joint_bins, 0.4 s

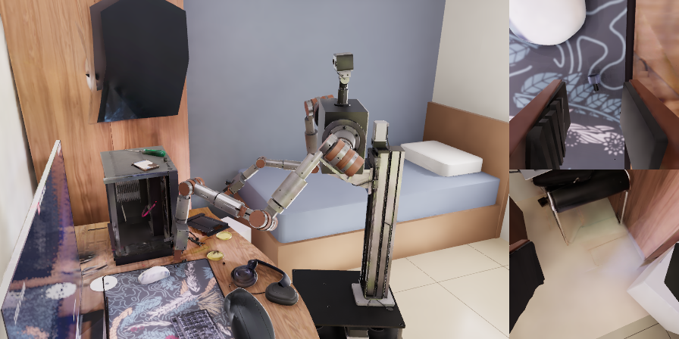R joints -102 78 112 -100 25 46 -10, 660 -452 -55, 74 2 -67, 1 -100 -2, 72. L joints -127 -71 114 -74 -24 95 -47, 751 449 60, 16 6 -98, 32 -95 0, 28. Torso joints 569. Base. Camera 369 1987 988, 4 -94 -34, -100 -5 0

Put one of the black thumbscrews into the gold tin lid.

128 128 128 128 128 128 128 255 132 125 130 141 132 111 130 93 128 128 128 128
